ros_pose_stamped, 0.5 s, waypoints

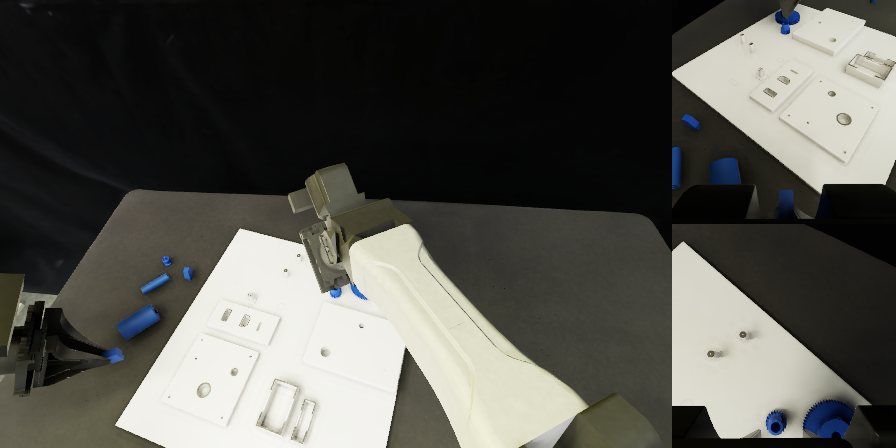R 484 13 57, 44 24 -86, 49 -87 0, 36. L 320 355 60, 36 -73 -58, -89 -45 0, 9. Camera 198 -25 569, 62 9 -78, 10 -99 -3
right_pose: {position: {x: 0.4836, y: 0.0131, z: 0.0568}, orientation: {x: -0.934, y: -0.245, z: -0.252, w: 0.064}}
right_gripper: {position: 0.0364}
left_pose: {position: {x: 0.3203, y: 0.3555, z: 0.0596}, orientation: {x: 0.756, y: -0.468, z: 0.390, w: 0.240}}
left_gripper: {position: 0.0093}

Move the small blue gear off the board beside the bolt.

right_pose: {position: {x: 0.4819, y: 0.0171, z: 0.0342}, orientation: {x: -0.936, y: -0.243, z: -0.248, w: 0.067}}
right_gripper: {position: 0.0357}
left_pose: {position: {x: 0.3182, y: 0.3631, z: 0.0299}, orientation: {x: 0.761, y: -0.466, z: 0.387, w: 0.234}}
left_gripper: {position: 0.0000}
